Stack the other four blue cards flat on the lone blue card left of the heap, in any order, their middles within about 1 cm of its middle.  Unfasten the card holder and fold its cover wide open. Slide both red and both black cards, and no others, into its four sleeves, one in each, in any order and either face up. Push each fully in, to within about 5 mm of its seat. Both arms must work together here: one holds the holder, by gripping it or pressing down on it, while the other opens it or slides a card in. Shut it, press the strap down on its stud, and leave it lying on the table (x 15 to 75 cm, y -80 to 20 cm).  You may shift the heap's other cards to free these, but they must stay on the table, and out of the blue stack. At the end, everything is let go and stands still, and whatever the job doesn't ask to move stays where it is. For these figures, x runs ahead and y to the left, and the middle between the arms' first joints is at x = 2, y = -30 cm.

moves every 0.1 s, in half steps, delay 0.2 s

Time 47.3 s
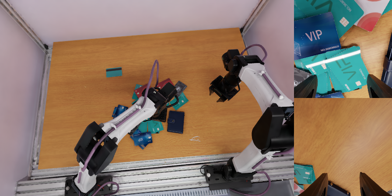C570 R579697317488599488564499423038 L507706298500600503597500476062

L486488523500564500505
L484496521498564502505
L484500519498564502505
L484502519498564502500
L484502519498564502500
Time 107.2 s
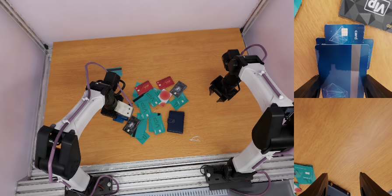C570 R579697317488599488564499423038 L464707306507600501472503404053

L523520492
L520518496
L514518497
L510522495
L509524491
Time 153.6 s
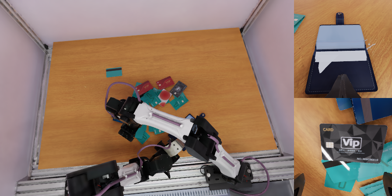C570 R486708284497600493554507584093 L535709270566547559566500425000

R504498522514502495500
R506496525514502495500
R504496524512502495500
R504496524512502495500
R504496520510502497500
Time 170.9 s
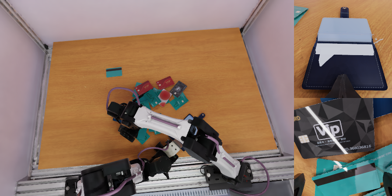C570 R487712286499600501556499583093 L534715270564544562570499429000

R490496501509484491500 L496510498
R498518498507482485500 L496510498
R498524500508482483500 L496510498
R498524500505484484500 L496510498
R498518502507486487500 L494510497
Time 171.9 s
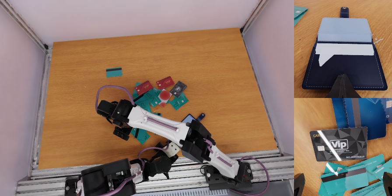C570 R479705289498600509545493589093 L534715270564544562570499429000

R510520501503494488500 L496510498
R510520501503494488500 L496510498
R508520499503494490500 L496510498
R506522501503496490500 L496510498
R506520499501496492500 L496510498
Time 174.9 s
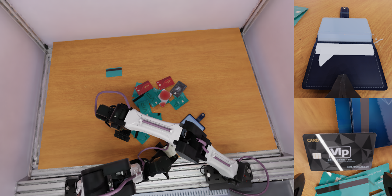C570 R480711289503599512539488591093 L534715270564544562570499429000

R502514496 L496510498
R498508498 L496512498
R498504498 L496510498
L496510498
L496510498
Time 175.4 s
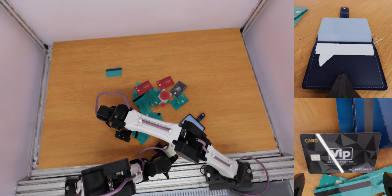C570 R480713289503599512539488591093 L534715270564544562570499429000

L496510498
L496510498
L496510498
L496510498
R500502500 L496510498
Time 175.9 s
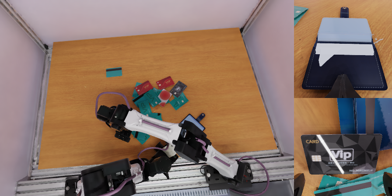C570 R480713288503599512539488591093 L534715270564544562570499429000

R498502500 L496510498
R498506500 L496510498
R498508500 L496510498
R498510500 L496510498
R498514500 L496510498
R498516500 L496510498
R500518498 L496510498
R500518498 L496510498
R500518498 L496510498
R498512500 L496512498
R498510500 L496510498
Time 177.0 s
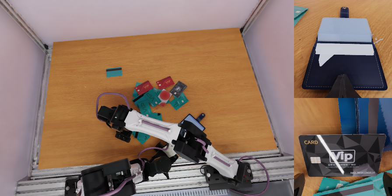C570 R480715288503599511539488592093 L534715270564544562570499429000

R498508500 L496510498
R498506500 L496510498
R498504500 L496510498
R498504500 L496510498
R498504500 L496510498
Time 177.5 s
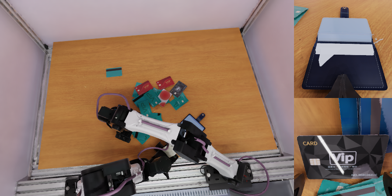C570 R480716288503599512538488592093 L534715270564544562570499429000

R498504500 L496510498
R498504500 L496510498
L496510498
L496510498
L496510498
L496510498
R500502500 L496510498
R500504500 L496510498
R500506500 L496510498
R502506500 L496510498
R502506500 L496510498
R502506500 L496510498
R502506500 L496510498
R502508500 L496510498
R502506500 L496510498
R502506500 L496510498
R502506500 L496510498
R502506500 L496510498
R500506500 L496510498
R502506500 L496510498
R500506500 L496510498
R502506500 L496510498
R502506500 L496510498
R502506500502500500495 L496510498
R500506500502500500495 L496510498
R502506500502500498494 L496510498
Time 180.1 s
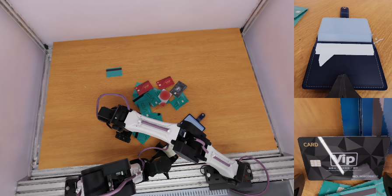C570 R480716288503599511538488592091 L534715270564544562570499429000

R502506502502500498494 L496510498
R504506504502500498494 L496510498
R504504504502502498494 L496510498
R504504504502502498495 L496510498
R503504506502502498495 L496510498
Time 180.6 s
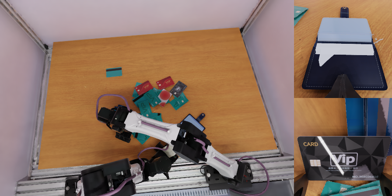C570 R480716287502599511538489592085 L534715270564544562570499429000

R503494506502500498507 L496510498
R504482504 L496510498
R504464504 L496510498
R506448504 L496510498
R504432504 L496510498
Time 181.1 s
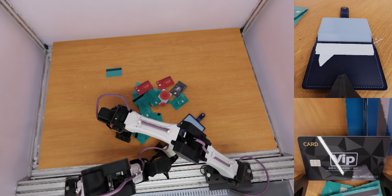C570 R480716287502599511538489592085 L534715270564544562570499429000

R501420506 L496510498
R501432506 L496510498
R506450504 L496510498
R510466503 L496510498
R510470503 L496510498
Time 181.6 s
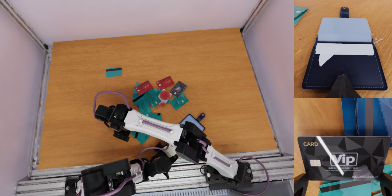C570 R479710288501599511538489592085 L534715270564544562570499429000

R504470504 L496510498
R504470504 L496510498
R502472504 L496512498
R502482504 L496510498
R502488502 L496510498
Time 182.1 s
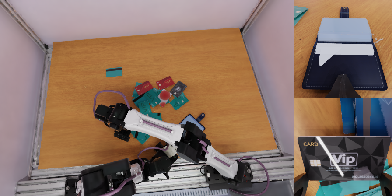C570 R480708288503599511538489592085 L534715270564544562570499429000

R500490502 L496510498
R498492502 L496510498
R498494502 L496510498
R498494502 L496510498
R498494502 L496512498
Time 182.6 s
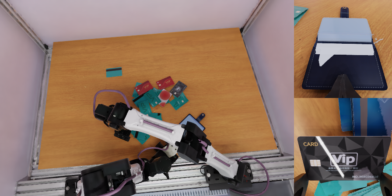C570 R480707288504599511538488592085 L534715270564544562570499429000

R498494502 L496510498
R498494502 L496510498
R498494502 L496510498
R500494502 L496510498
R498496500 L496510498
R498496500 L496510498
R498496500 L496510498
R500496500 L496510498
R500496500 L496512498
R500496500 L496510498
R500496500 L496510498
R508478503 L494514496
R516462505 L493518491
R535460515498516500500 L491522489
R552464523496532498500 L489524487
R568476532494546497500 L491522487
R580496531491556493500 L493522489
R584510523489558491500 L495522492
R579516517487560493500 L495522492
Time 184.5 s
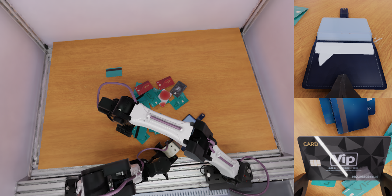C570 R487699293504599512552488584085 L534715270565544562570499428000

R575516514486560495500 L495522492
R571512516486560499500 L495522492
R571510518486560501500 L495522492
R569510518486560501500 L495522492
R567512516486560501500 L495522492
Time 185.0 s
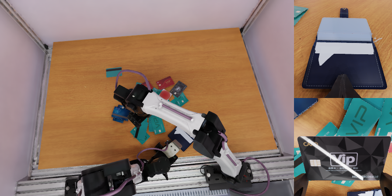C570 R502699299510599505578489562085 L534715270565544562570499428000

R565512516488560503500 L495522492
R567514510486560503500 L495522492
R567512510488560503500 L495522494
R566512502488560505500 L495522492
R567514492488560505500 L495522492
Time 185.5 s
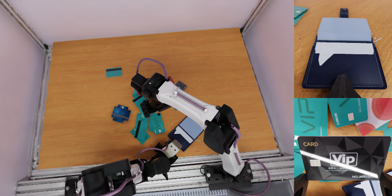C570 R516699305510599497595492531085 L534715270565544562570499428000

R563514473488560505500 L495522494
R558514461487560507500 L495522492
R547514448489560507500 L495522492
R537514439489560509500 L495522492
R528514432489562509500 L495522492
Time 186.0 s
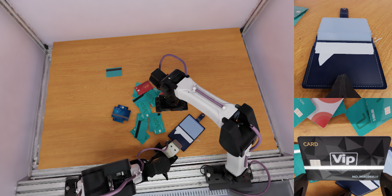C570 R530699302507599490600493498085 L534715270565544562570499428000

R520516427487564509500 L495522492
R518518427487564509500 L495522492
R516520427487564509500 L495522492
R509520445489548507500 L495522492
R504520450490544505500 L495522492
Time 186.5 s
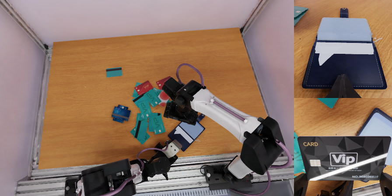C570 R537698291499599488594497467085 L534715270565544562570499428000

R504520456490540505500 L495522492
R506524450488538505500 L495522492
R506522452488530503500 L495522492
R501522460488526503500 L495522492
R499526466488524503500 L495522492
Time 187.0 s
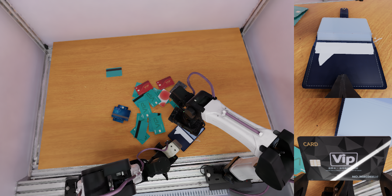C570 R540699283492599488583500445085 L534715270565544562570499428000

R501532466488524501500 L495522492
R501532466488522501500 L495522492
R501530468490520503500 L495522494
R501528468490520503500 L495522492
R500526472490516503500 L495522492
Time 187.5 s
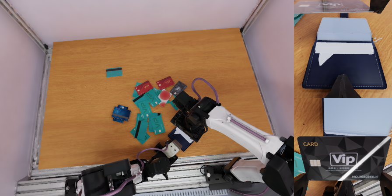C570 R541701279489599489575501434085 L534715270565544562570499428000

R498522478490512501500 L495522492
R496520482490506499500 L495522492
R498522482488504499500 L495522494
R500522480488502499500 L495522492
R500522480488502499500 L495522492
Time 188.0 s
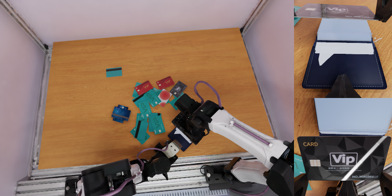C570 R541701278487599490570502429085 L534715270565544562570499428000

R502520482490500497500 L495522492
R501516488492500497500 L495522492
R501512492494500497500 L495522492
R500510496 L495522492
R502504498 L495522492
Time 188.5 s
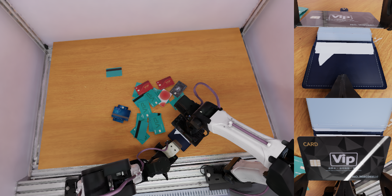C570 R541703276486598486570500428085 L534715270565544562570499428000

L495522492
L495522492
L495522494
L495522494
L495522492
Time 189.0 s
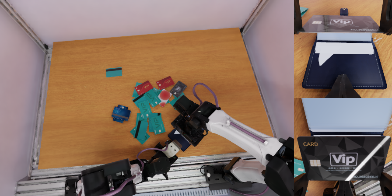C570 R540704276487598486570499428085 L534715270565544562570499428000

R501504494 L495522492
R499510488502502500500 L495522492
R499518488 L495522492
R499518492 L495522494
R496514502 L495522492
R496512506 L495522492
R497512506 L495522492
R498512504 L495522492
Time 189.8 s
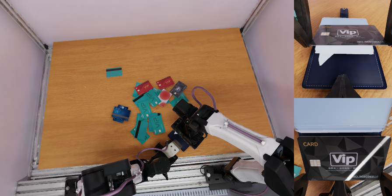C570 R541707274487598485569498428085 L534715270565544562570499428000

R500510502 L495522494
R500510502 L495522492
R502510502 L495522492
R502508502 L495522492
R502506500 L495522492
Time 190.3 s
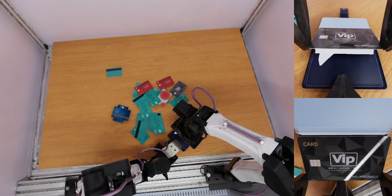C570 R540709274486598486569499428085 L534715270565544562570499428000

R502504500 L495522494
L495522494
L495522492
L495522492
L495522492
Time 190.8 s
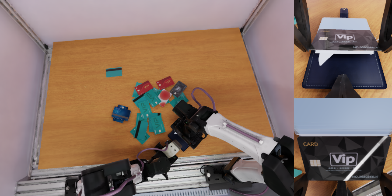C570 R540709274486598486569499428085 L534715270565544562570499428000

L495522494
L495522492
L495522492
L495522492
L495522492
L495522492
R500504500 L495522492
R500508500 L495522492
R500508500 L495522492
R500506500 L495522492
R500504502 L495522492
L495522494
R502502504 L495522494
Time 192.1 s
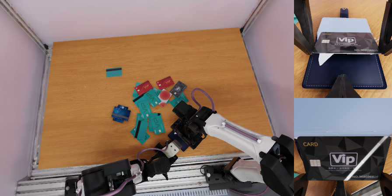C570 R541711273487598485569499428085 L534715270565544562570499428000

R503500506 L495522492
R505502508 L495522492
R505502508 L495522492
R505504506 L495522492
R505504506 L495522492
R505504506 L495522494
R505502506 L495522494
R504502504 L495522492
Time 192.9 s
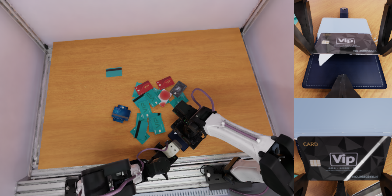C570 R541711274486598486569499427085 L534715270565544562570499428000

R502500502 L495522492
R498500500 L495522494
R496500498 L495522494
R498500500 L495522492
R502500502 L495522492
R504500504 L495522492
R506500504 L495522492
R506500504 L495522494
R505500506 L495522492
R507500507 L495522492
R507500509 L495522492
R507500509 L495522494
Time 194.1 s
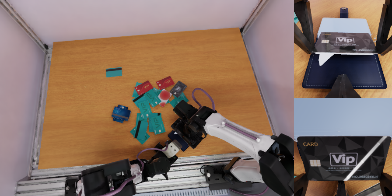C570 R541711274486598486568499427085 L534715270565544562570499428000

R507502509 L495522492
R509502511 L495522492497500506500
R511502511 L495524492497500506500
R509500509 L493524493497500506500
R507500507 L493524491497500506500
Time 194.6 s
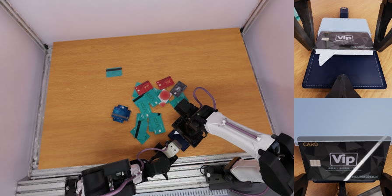C570 R542712276486598486568500427085 L534715270565544563570499428000

R504500504 L493524491497500506500
R504500502 L495522492497500506500
R504500502 L495522492497500506500
R504500502 L495524494497500506500
R504500502 L493524493497500506500
L493524491497500506500
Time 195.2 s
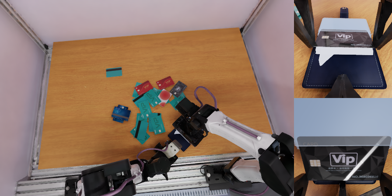C570 R543712276486598486569500427085 L534715269565544563570499429000

L493524491497500506500
L493524491497500506500
L495522494497500506500
L495522494497500506500
L495522494
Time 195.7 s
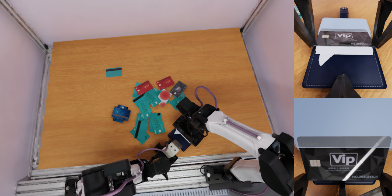C570 R543712277486598486569500428085 L534715269565543563570499429000

L493524491497500506500
R504500504 L493524491497500506500
R507500507 L493524491497500506500
R511502511 L495524494497500506500
R513502513 L495522494497500506500
R513502513 L495524494497500506500
R513502515 L493524491497500506500
R513500515 L493524491497500506500
R513500515 L493524493497500506500
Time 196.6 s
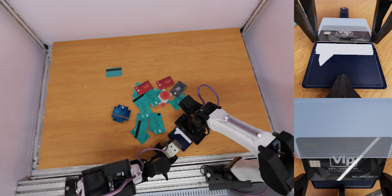C570 R546712279486598486569499427085 L534715269565543563570499429000

R511498515 L493524493497500506500
R511498515 L495524494497500506500
R509498515 L495524494497500506500
R509498515 L495524494497500506500
R507496515 L493524493497500506500
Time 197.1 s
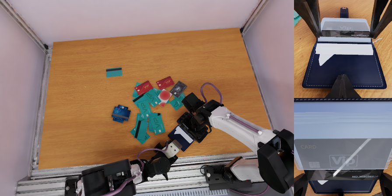C570 R548713281485598485569499428085 L534715269565543563570499429000

R505496512 L493524491497500506500
R505496512 L493524491497500506500
R507496515 L493524493497500506500
R507496515 L493524493497500506500
R507496515 L495524494497500506500
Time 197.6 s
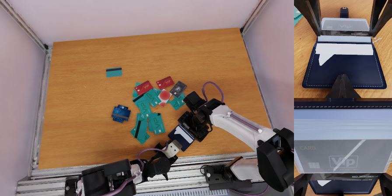C570 R549713281484597484569499428085 L534715269565543563570499429000

R507496515504500494500 L495522494497500506500
R507496515504500494500 L495524494497500506500
R507496515504500494500 L493524493497500506500
R505496512506500497500 L493524491497500506500
R505496512506500497500 L493524493497500506500
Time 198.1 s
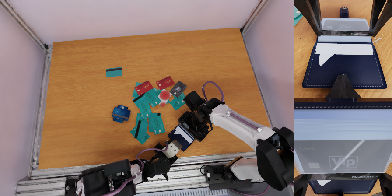C570 R549713281484597483569499428085 L534715269565543563570499429000

R505496512506500497500 L493524493497500506500
R505496512506500497500 L495524494497500506500
R505496512506500497500 L495524494497500506500
R505498510506500497500 L495524494497500506500
R505498510506500497500 L493524493497500506500
R505498510506500497500 L493524491497500506500
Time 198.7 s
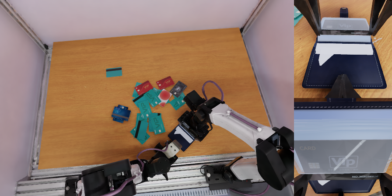C570 R549713281485597483569498428085 L534715269565543563570499429000

R505498510506500497500 L493524491497500506500
R505500508506500497500 L493524493497500506500
R505500508504502496500 L493524493497500506500
R505500506 L495524494497500506500
R505500506 L495524494497500506500
R506500504 L495524494497500506500
R505500506 L493524493497500506500
R506500504 L493524493497500506500
R506500504 L493524493497500506500
R506500504 L493524493497500506500
R506500504 L493524493497500506500
R506500504 L493524493497500506500
R504500502 L495522494497500506500
R502500502 L495522494497500506500
R502500502504502496514 L495522494497500506500
L493524493497500506500
L493524493497500506500
